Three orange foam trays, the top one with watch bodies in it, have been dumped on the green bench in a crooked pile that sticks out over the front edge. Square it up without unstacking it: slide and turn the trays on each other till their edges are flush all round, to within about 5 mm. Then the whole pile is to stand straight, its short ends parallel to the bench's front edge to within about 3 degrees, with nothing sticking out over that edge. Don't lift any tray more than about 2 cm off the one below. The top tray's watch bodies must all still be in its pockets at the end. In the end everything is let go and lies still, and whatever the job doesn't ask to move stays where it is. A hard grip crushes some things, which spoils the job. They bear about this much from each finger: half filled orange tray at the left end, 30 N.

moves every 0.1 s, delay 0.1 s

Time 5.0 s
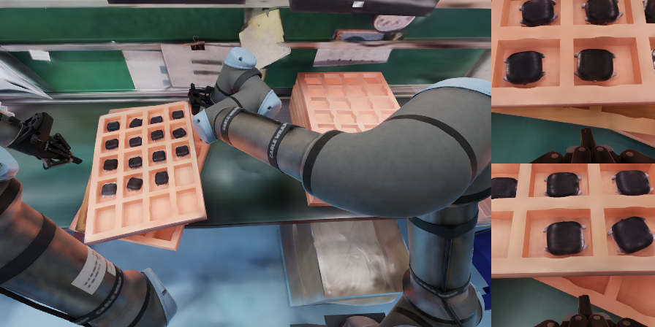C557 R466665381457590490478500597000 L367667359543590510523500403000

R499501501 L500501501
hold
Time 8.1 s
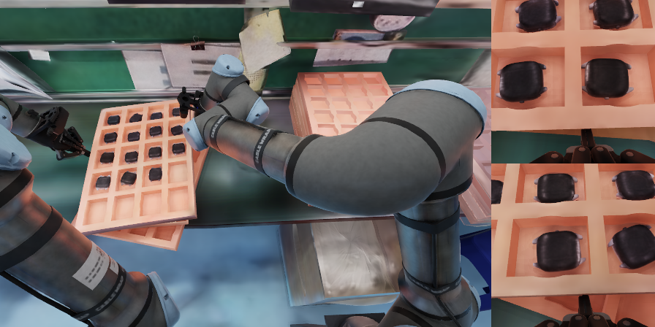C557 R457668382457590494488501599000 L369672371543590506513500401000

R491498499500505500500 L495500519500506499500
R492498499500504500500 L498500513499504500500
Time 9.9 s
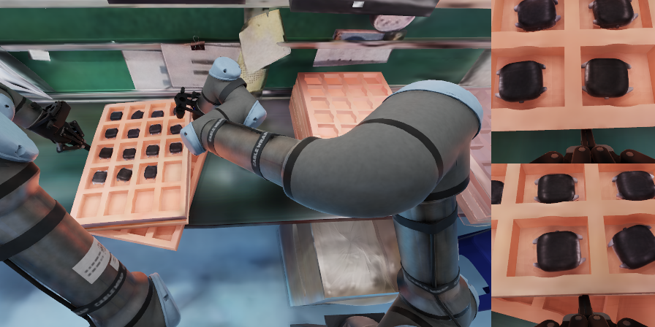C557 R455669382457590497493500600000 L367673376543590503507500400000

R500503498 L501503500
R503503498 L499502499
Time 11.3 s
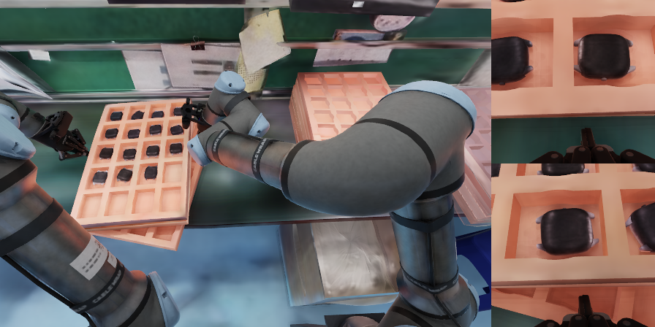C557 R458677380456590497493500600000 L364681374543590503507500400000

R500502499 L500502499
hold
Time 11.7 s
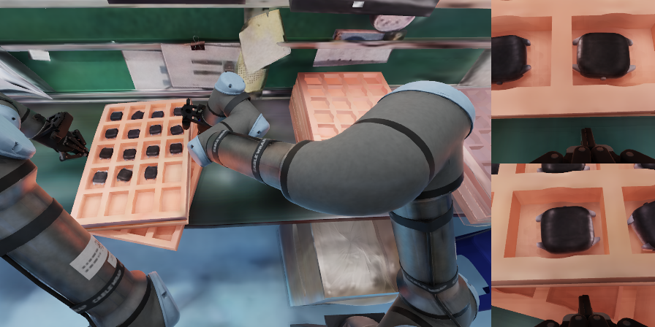C557 R458678379456590496493500600000 L365682373544590503507499400000

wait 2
R498500499 L503499500
R496500498500499500500 L505499500500499500500
R493500498 L508499499
R491500498 L510498500
R490498499 L510497501
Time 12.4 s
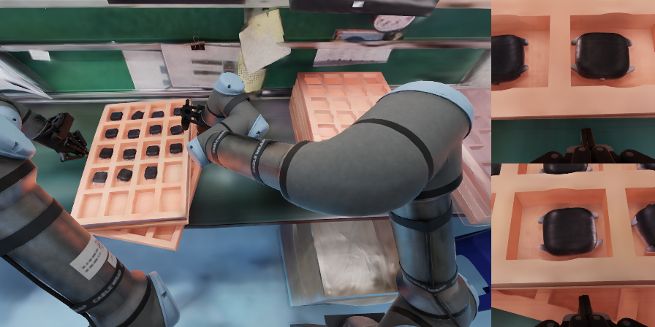C557 R457678379457590496492501600000 L365682373544590503508499400000

R491497499 L510498501
R493497500 L508498501
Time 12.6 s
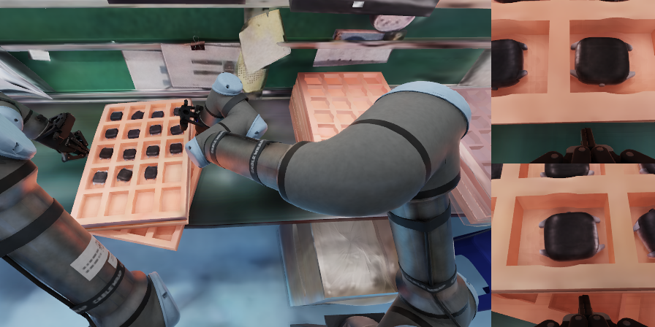C557 R456678379457590496492501600000 L367682373544590503508499400000

R495498500 L506498501
R495496500 L504496501
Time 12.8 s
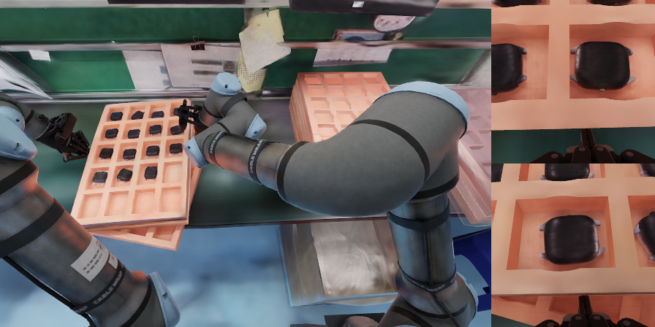C557 R456678379457590496492501600000 L367682373544590503508499400000

R495494500 L504494501
R496493499 L504493501
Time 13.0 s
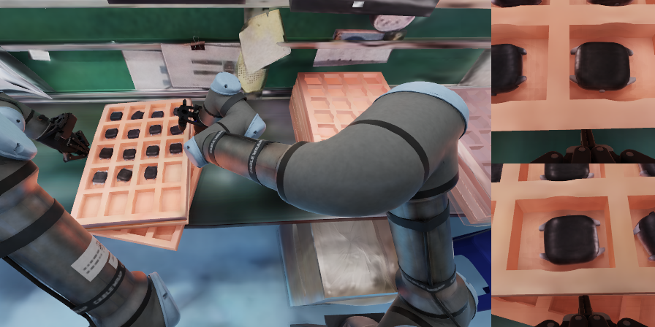C557 R455678379457590496492501600000 L367682373543590503508499400000

R497491498 L505491501
R499491493501502501500 L507492502500503499500
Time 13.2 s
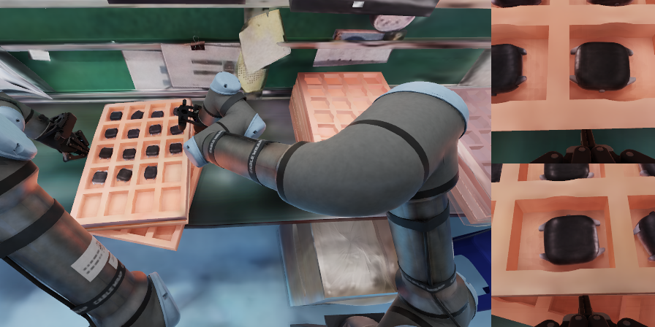C557 R455678379457590496492501600000 L367682373543590503508499400000

R501491489501504501500 L508494503500504499500
R503492483501506502500 L511495505501507499500
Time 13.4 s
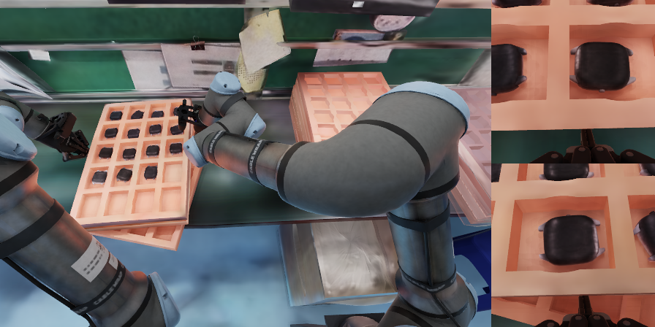C557 R456678378457590496493501600000 L368681373543590503508499400000

R505493479501508502500 L513496506501509500500
R507493475501509502500 L515498506500510500500
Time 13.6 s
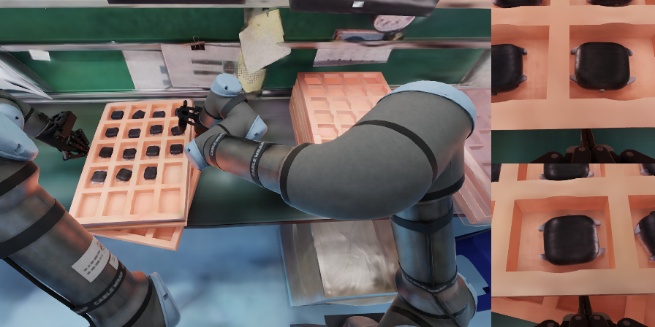C557 R457678377457590497495501600000 L368680373543590502506500400000

R508494473501510501500 L517499506500511499500
R508493472501511501500 L518499506500512499500
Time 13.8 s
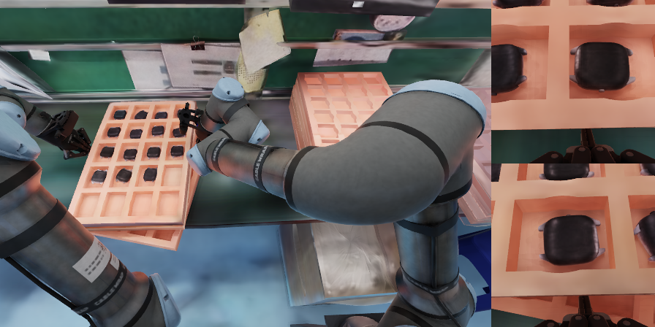C557 R458678373457590499500501600000 L370680374543590500500500400000

R508493471501511501500 L518499506500512499500
R507493472501511501500 L518499506500512499500
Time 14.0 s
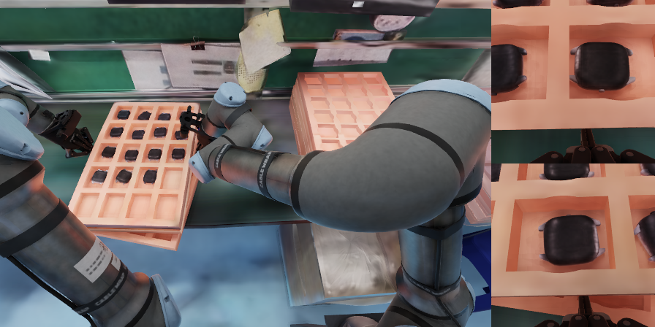C557 R460678369457590501505501600000 L371680375543590498496500400000

R507494472501511501500 L518499506500511499500
R505494476501509501500 L517499505500510499500
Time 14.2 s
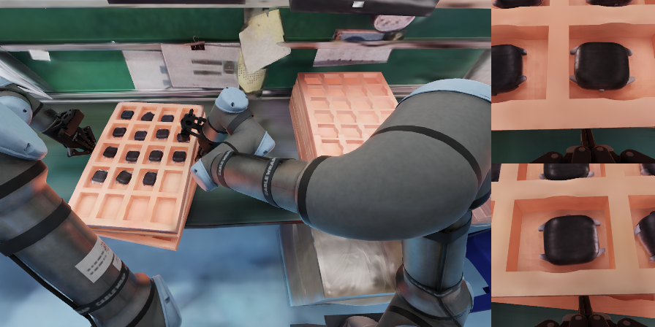C557 R461678366457590503510501600000 L373680376543590496491500400000

R504494479501508502500 L516499505500508499500
R502494485501506502500 L513499503500506500500
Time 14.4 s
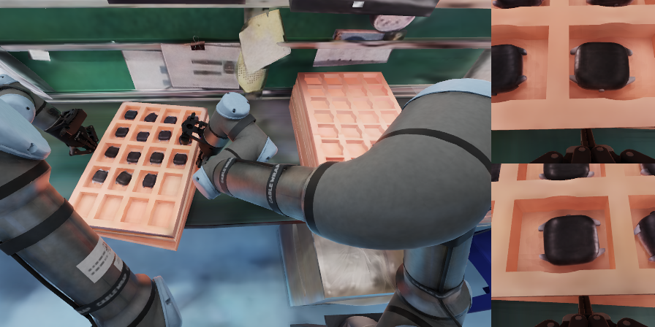C557 R462678363458591505514501599000 L375680376543590494487500401000

R500494490501504502500 L510499503500505500500
R498493494 L508499502499503500500
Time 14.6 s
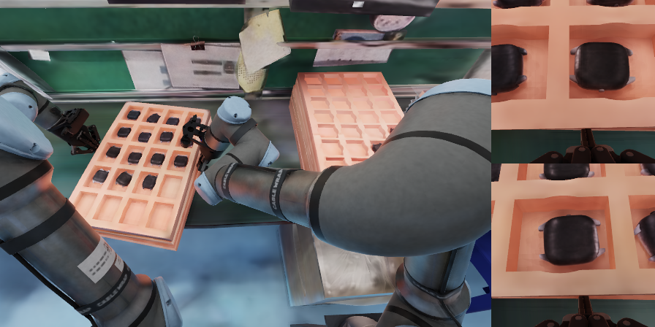C557 R463678361458590506516501599000 L376680376543590494485500401000

R497493497 L506499501
R497493499 L505499501
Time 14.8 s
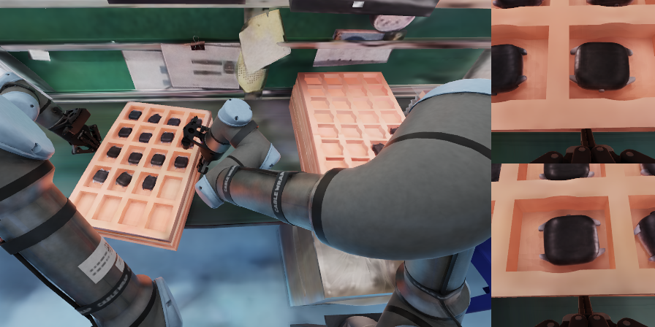C557 R463678360458590507517501599000 L376680377543590493484500401000

R497494500 L505499500
R496494501 L504500500
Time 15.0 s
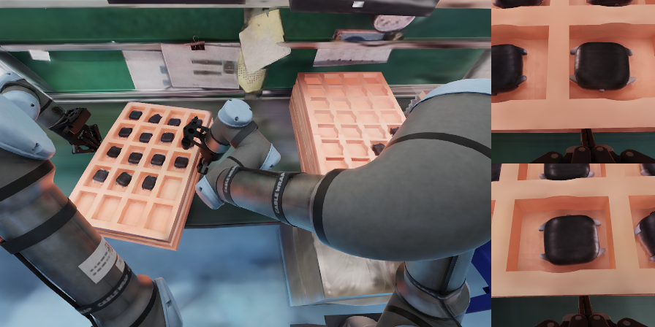C557 R463678360458590507517501598000 L376680377542590492483500401000

R496494501 L504500500
R496494501 L504500500
R496494501 L504499500
R497494501 L504500501
R497495500 L505501501
R497496500 L505503501
R497497500 L504505501
R497497501 L504506501
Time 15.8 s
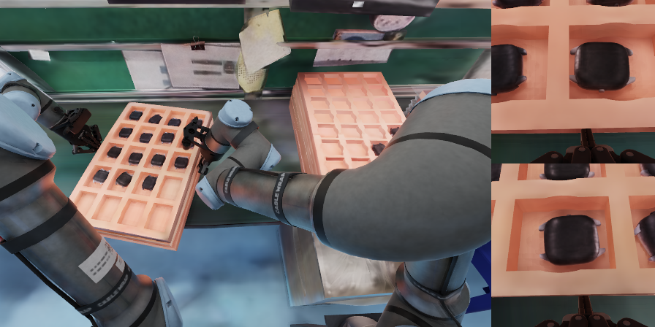C557 R463678360457590507518501598000 L376680377542590492483499401000

R497498501 L504507501
R498498501 L504506500
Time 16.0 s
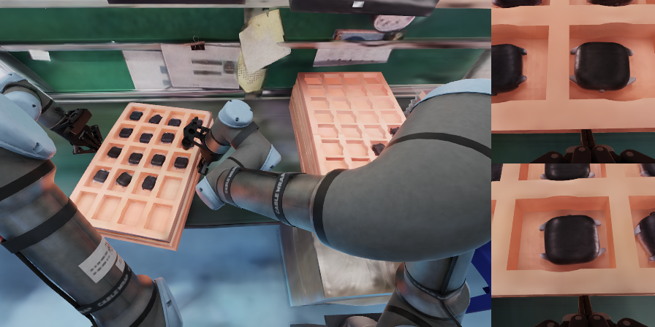C557 R463678360457590507518501598000 L376681377542590492483499401000

R498498501 L504504500
R501499500 L502502500
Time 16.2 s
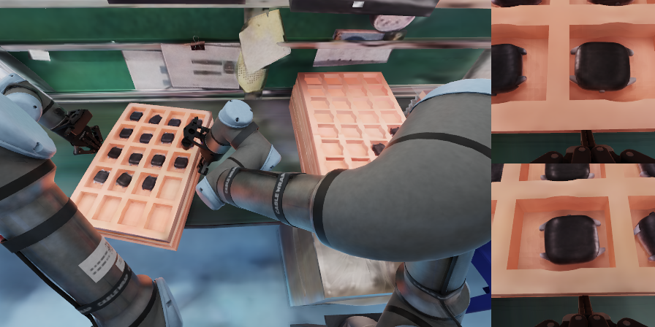C557 R463678360457590507518500598000 L376682377542590492483499401000

R503500500 L499501501
R505501498 L497501500
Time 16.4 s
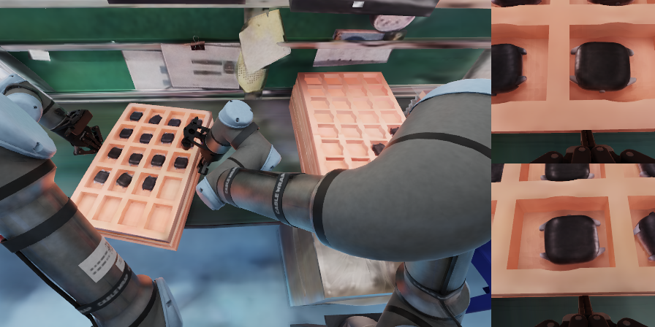C557 R463678360457590507517500598000 L376682377542590492483499401000

R507502497 L494501500
R508509491 L490504494
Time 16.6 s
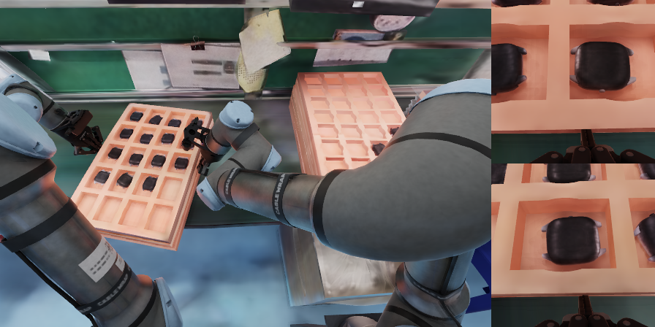C557 R463678359457590507517500599000 L376682377543590492483499401000

R508514486 L486508488
R506520482 L485512482
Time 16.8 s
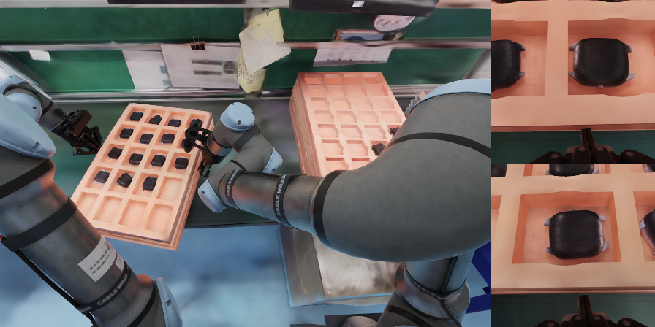C557 R464680358457590507517500599000 L375683376543590492483499401000

R503525479 L486516477
R499526480 L489518477
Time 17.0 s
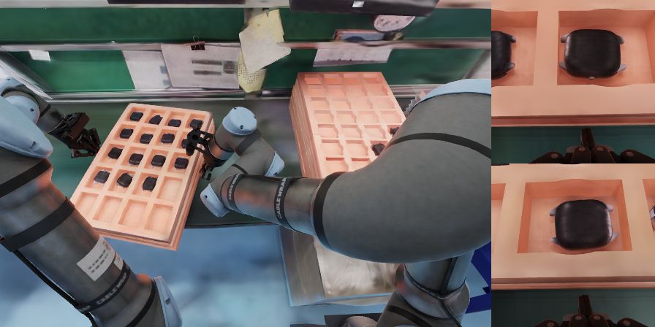C557 R465682356456590507517500599000 L373685374543590492483499401000

R498527483 L492517479
R497521488 L495513485
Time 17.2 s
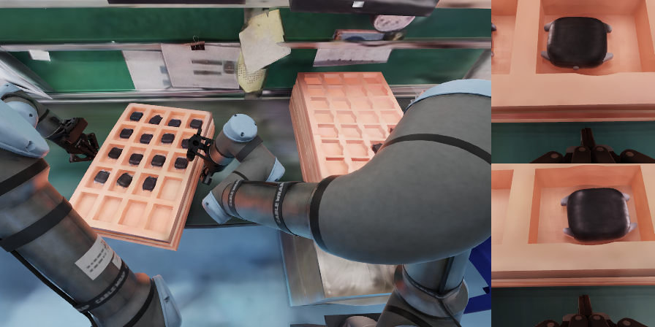C557 R465685354456590507517500599000 L372687371543590492483499401000

R497516492 L498509490
R498510496 L499505495
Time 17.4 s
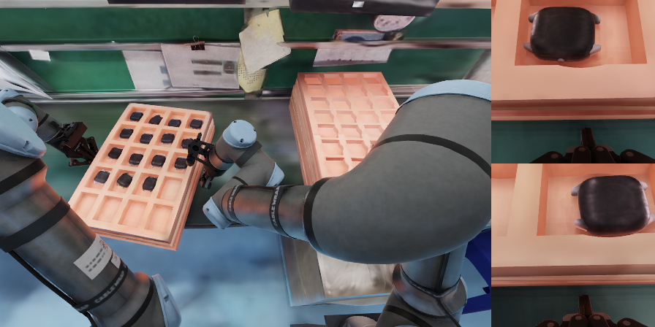C557 R464688352456590507517500599000 L371689369543590492483499401000

R499505498 L500502497
R500503500
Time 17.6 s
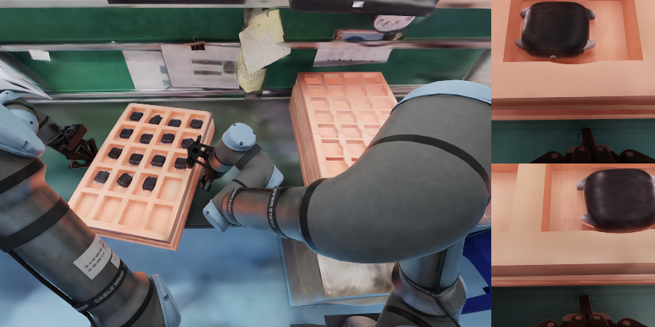C557 R464689352456590507517500599000 L371690368543590492483499401000

R500501500
hold
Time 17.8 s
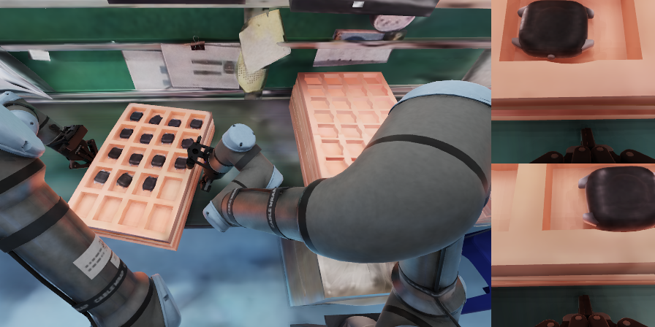C557 R464689351456590507517500599000 L371690368543590492483499401000

L499498501
L499498501
L499498501
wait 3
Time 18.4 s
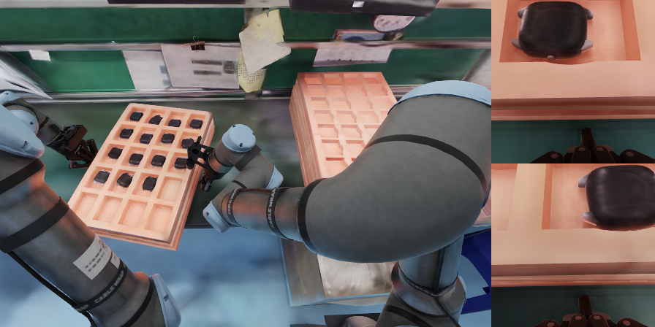C557 R464689351457590507517500599000 L371689368543590492483499401000

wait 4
R498499501 L503501499
R496499501 L505501499
R493499502 L507501498
R490499503 L509500498
R490499502 L510500498
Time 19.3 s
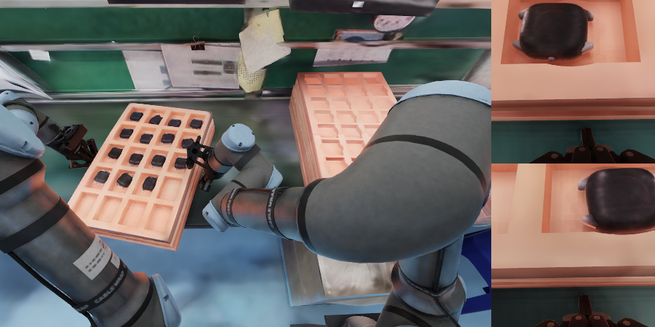C557 R463689352456590508517500599000 L372689368543590492483499401000

R491499502 L509501499
R493499502 L507501499
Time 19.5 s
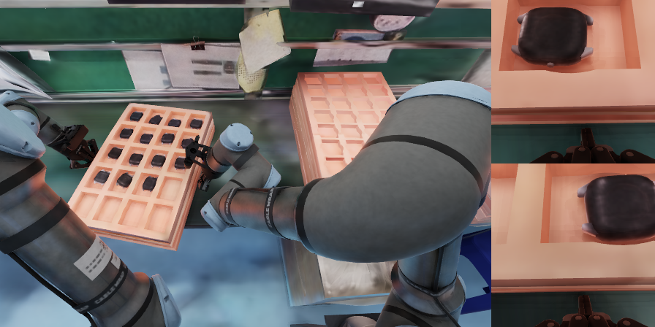C557 R462689352456590508517500599000 L373689368543590492483499401000

R495499501 L506501499
R496498501 L504499500
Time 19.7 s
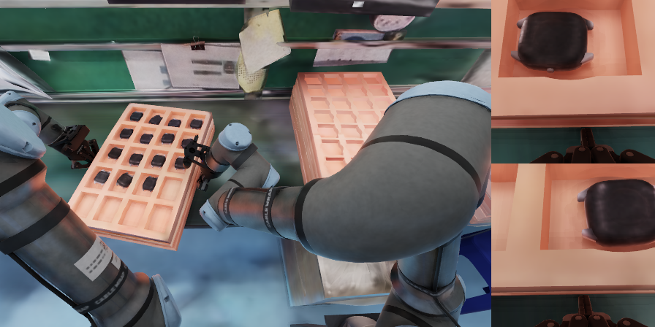C557 R462689352457590507517500598000 L373690368543590492483499401000

R496496501 L503497500
R496495501 L503496500
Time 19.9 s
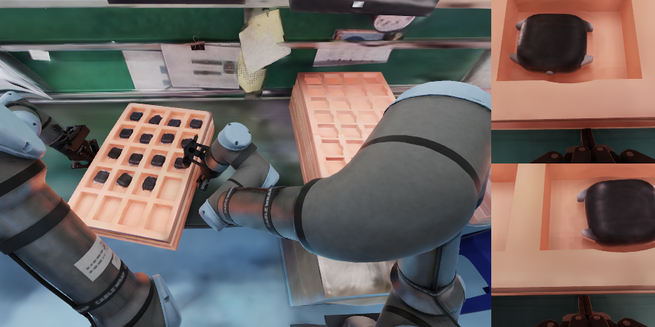C557 R462689352457590507517500598000 L373689368543590492483499401000

R497493501 L503494500
R497492501 L504495499
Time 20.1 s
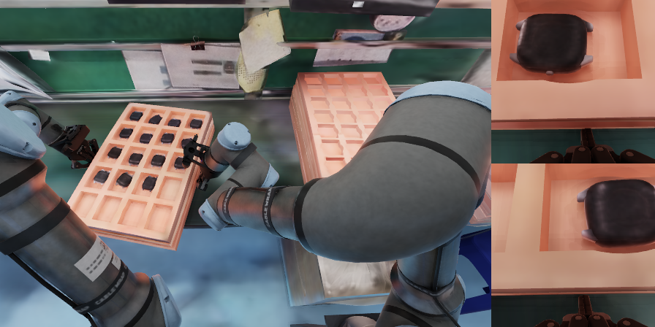C557 R462689352457590507517500598000 L373689368543590492483499401000

R497492501 L504495499
R496492501 L503496500
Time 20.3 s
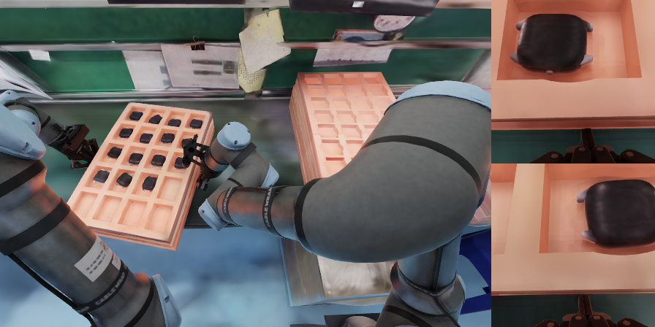C557 R462688352457590507517501598000 L373688368543590492483499401000

R496493501 L503498500
R496494501 L503499500
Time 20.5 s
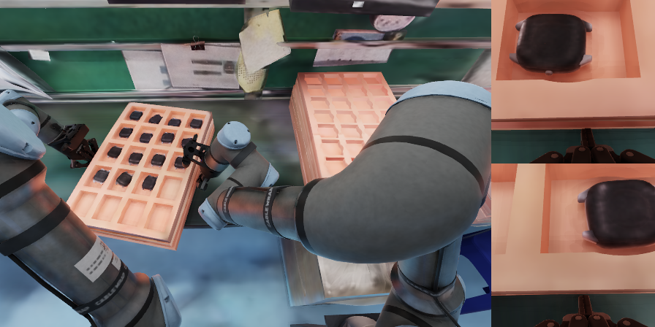C557 R462688352457590507517501598000 L373688368543590492483499401000

R496495501 L503499500
R496495501 L503499500
R496495501 L503499500
R496495501 L503499500
R496495501 L503499500
R496495502 L503500500
R496495503 L503500501
R496495507501499501500 L503500502501499499500
R496495512501498501500 L503500503501498499500
